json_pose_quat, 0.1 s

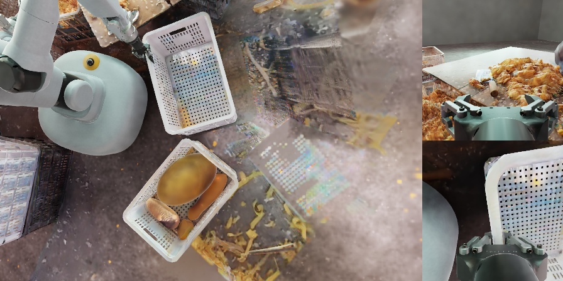R 260 -333 271, -26 -20 -95, 36 -93 10, 20. L 416 201 438, 95 -15 -28, -15 -99 0, 102. Camera -41 -905 1438, -1 14 -99, 26 -96 -14
{"right": {"position": [0.260, -0.333, 0.271], "rotation": [0.076, 0.970, 0.176, -0.147], "gripper": 0.020}, "left": {"position": [0.416, 0.201, 0.438], "rotation": [0.048, 0.797, -0.059, 0.599], "gripper": 0.102}}

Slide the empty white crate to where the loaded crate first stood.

{"right": {"position": [0.234, -0.300, 0.270], "rotation": [0.063, 0.970, 0.177, -0.155], "gripper": 0.000}}
